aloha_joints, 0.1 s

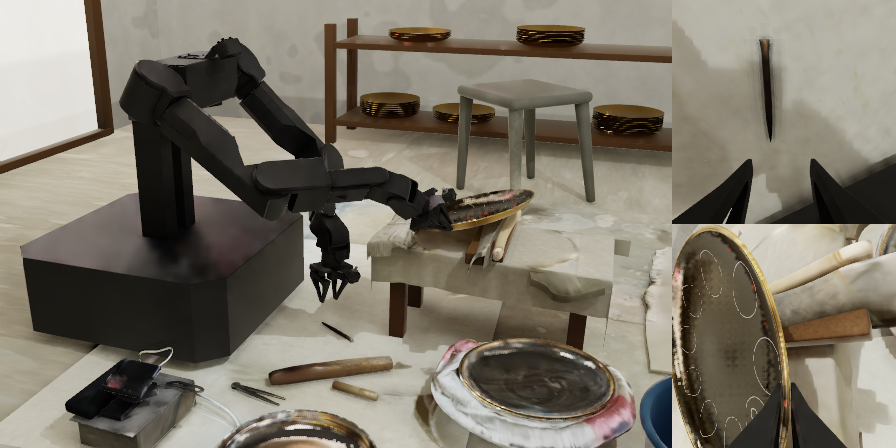R joints -59 7 64 -55 -96 -28 22, 661 28 335, 63 49 -60, 6 -80 -59, 7. L joints 39 -14 -85 74 62 30 -64, 354 14 101, -5 -9 -99, -52 -85 11, 44. Camera 985 -1669 963, -32 88 -34, 94 34 0
[0.688, -0.236, -1.483, 1.296, 1.087, 0.528, -1.117, 0.44, -1.025, 0.127, 1.114, -0.966, -1.683, -0.487, 0.387, 0.07]

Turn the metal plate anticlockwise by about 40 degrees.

[0.688, -0.236, -1.483, 1.296, 1.087, 0.528, -1.117, 0.45, -1.085, 0.112, 1.164, -0.828, -1.658, -0.364, 0.476, 0.00]
